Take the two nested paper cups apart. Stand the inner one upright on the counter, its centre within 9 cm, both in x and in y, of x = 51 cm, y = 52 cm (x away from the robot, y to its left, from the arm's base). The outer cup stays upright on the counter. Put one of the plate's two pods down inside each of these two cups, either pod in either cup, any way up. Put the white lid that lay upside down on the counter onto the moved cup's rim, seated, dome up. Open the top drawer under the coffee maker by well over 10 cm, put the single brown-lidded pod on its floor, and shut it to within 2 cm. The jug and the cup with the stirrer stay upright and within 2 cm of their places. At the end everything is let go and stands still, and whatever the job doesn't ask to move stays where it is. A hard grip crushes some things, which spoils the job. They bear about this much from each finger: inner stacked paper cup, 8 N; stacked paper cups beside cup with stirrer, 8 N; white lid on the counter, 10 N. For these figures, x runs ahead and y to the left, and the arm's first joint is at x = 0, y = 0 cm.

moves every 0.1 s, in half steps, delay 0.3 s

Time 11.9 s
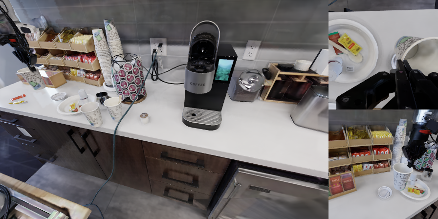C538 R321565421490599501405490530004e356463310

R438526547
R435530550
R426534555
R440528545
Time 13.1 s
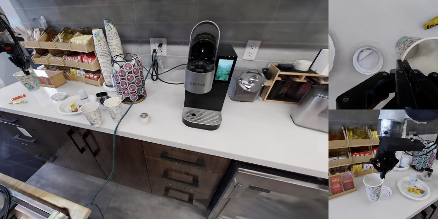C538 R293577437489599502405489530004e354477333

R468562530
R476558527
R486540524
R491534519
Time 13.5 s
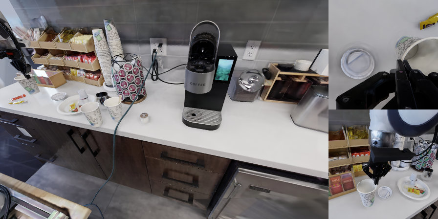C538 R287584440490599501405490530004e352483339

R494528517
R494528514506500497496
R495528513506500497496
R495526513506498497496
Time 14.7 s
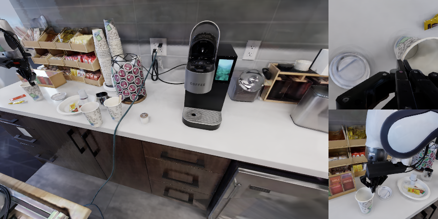C538 R285596442489599500405490531004e350490344

R497506508506498497496
R498506507
R498504504
hold
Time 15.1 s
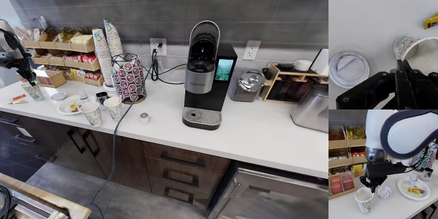C538 R285596442490599501405490530004e350490344

hold
hold
hold
hold
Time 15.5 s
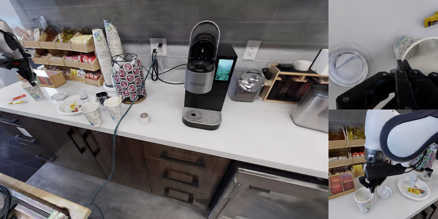C538 R285597443490599503405490529004e349490345

hold
R501500499500500500540
R501500499500500500540
R501500499500500500540
R501500499500500500540
R500500497500500500539
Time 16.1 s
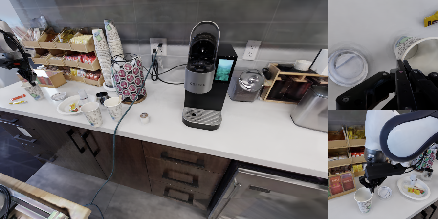C538 R285597443490599503405490530008e349490345

R500500497500500500531
R500500497500500500522
R500500497500500500514
R500500497500500500505
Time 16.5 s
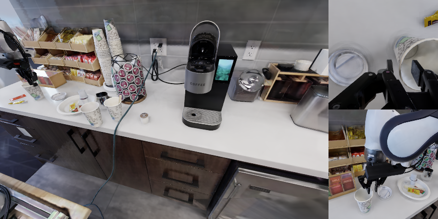C538 R285597443490599503405490530042e349490345

hold
hold
hold
hold
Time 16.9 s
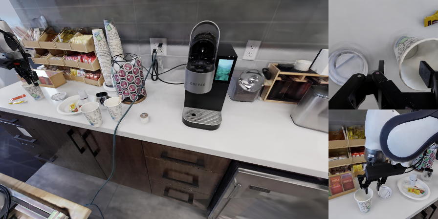C538 R285597443490599503405490530056e349489344

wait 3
R507454499
R511412498
R539404491
R564414481496500498500
R579438473493500498500
R588470465490498498500
R592490461490496498500
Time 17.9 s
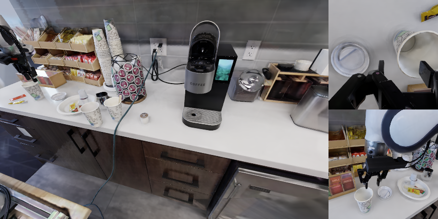C538 R287589445491599506405490530056e350486342

R591498459492496500500
R591500459492496500500
R590498462493496501500
R588496465496496501500
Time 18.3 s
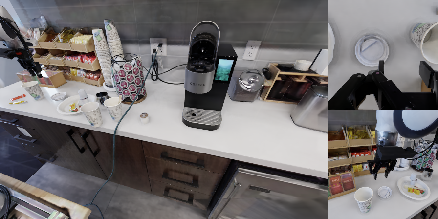C538 R301584443494600505405493532056e354481337

R587496468
R589496469499496501500
R587496470
R587496470497496500500
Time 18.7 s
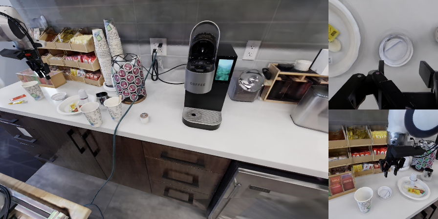C538 R315585440497600502405496532056e359477333

R587496470
R584494473
R586494475497496503500
R586496475
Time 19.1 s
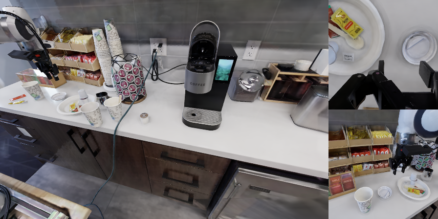C538 R330586437499600501405498532056e362474329

R584496476499496501500
R583500477
R581504479
R574504480500496503500
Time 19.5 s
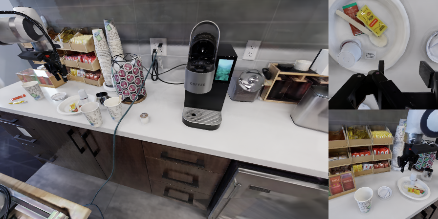C538 R347587434501600500405501532056e365472326

R553502483498496504500
R540502487500494506500
R531502490500494506500
R530502491500496506500
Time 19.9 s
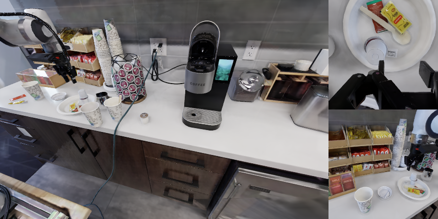C538 R359589432502600500405502532056e368471324

R526502492500496506500
R521500494501496507500
R516500496501496507500
R513500496501496507500
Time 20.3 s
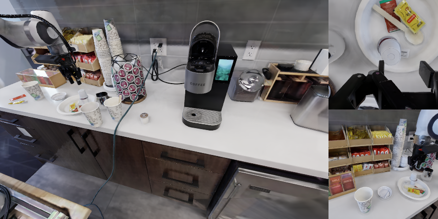C538 R366591430503600499405503532056e369471324

R511500498500496506500
R510500499500496506500
R510498499501496507500
R503498500501496507500
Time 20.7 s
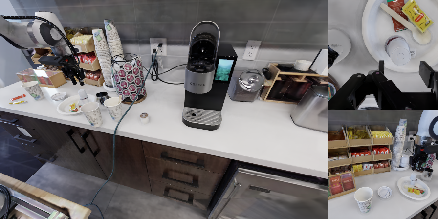C538 R370592429503600499405503532056e370471323

R500498500501496507500
R496496501501496507500
R493496501500496506500
R493496501500496506500
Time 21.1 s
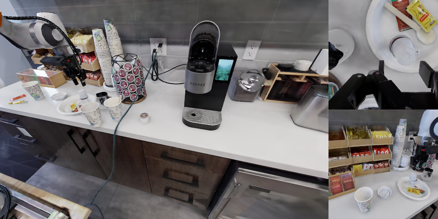C538 R372592429503600499405503532056e371471323

R493494501500496506500
R494494503
R497494503
R500496503
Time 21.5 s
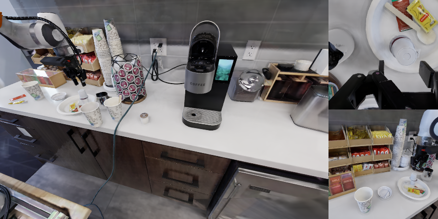C538 R371592429502600499405502531056e371471323

R501496501
hold
hold
hold
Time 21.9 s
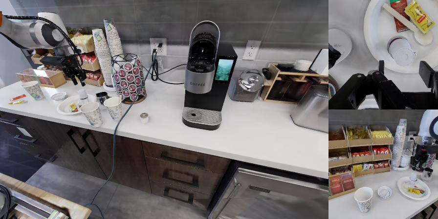C538 R371592429500600499405500530056e371471323

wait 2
R493516501
R487530501
R482542501
R479546501
R483546502
R489542502
R494540503
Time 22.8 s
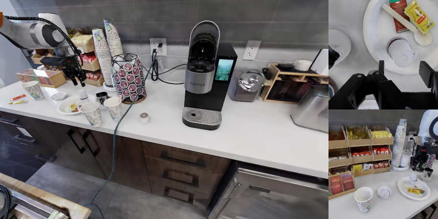C538 R370594429499600499404500529056e371472324

R496538504
R497536503
R497536503503502494500
R497532503503502494500
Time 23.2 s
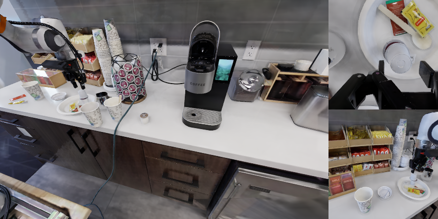C538 R368597429498600498404499529056e372473326

R497526503503502494500
R499522501502502496500
R500518503500502494500
R500516503502502493500
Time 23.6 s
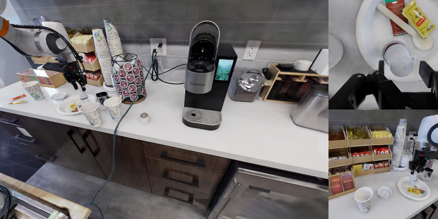C538 R368600429498600499404498529056e372474327

R500516503502502493500
R497514503
R497510500
R500506500
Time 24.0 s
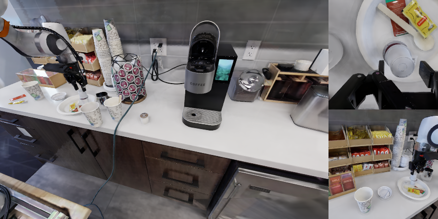C538 R368601429499600499404499530056e372474327

hold
hold
hold
hold
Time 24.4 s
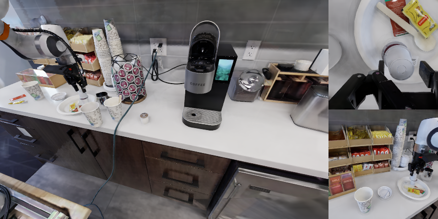C538 R368603429501600500405501530056e372475328

R500498500500500500460
R500498500500500500460
R500498500500500500460
R500498500500500500460
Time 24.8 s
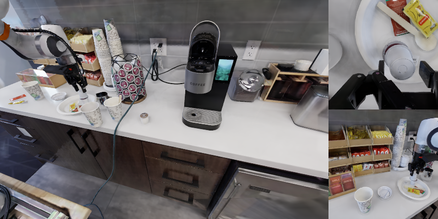C538 R368603429501600500405501530053e372475328

R500498500500500500465
R500498500500500500469
R500498500500500500469
R500498500500500500469
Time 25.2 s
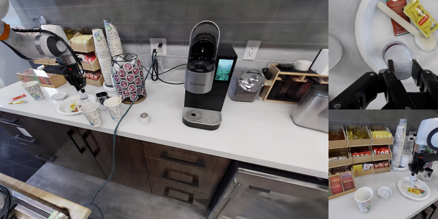C538 R368603429501600500405501530031e372475328

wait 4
R496450501
R491404503
R464394506
R438402506
R416426507496500504490
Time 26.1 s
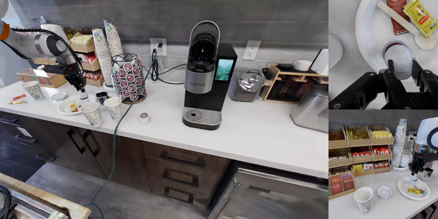C538 R368600430502600501405501530031e371473327

R431458502494502505490
R428478505494502505490
R423490509494502505490
R410492515494502505490
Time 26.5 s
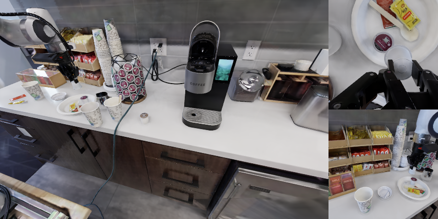C538 R359586432503600502404502529031e367470323

R423494514494502505490
R422496518494502505490
R420498523494502505490
R411500525494502505490
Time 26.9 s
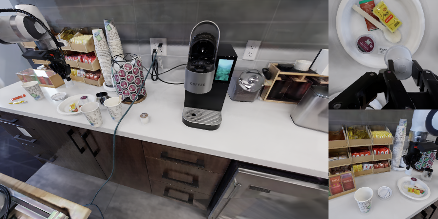C538 R350585433503600502404502529031e364470323

R427502522493500504490
R426502523493500504490
R423500526494500503490
R414498531
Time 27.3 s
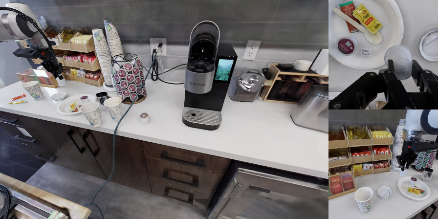C538 R338583435501600502405501530031e362471325

R430500524
R426502526494500500490
R424502527493500501490
R414500531493502501490
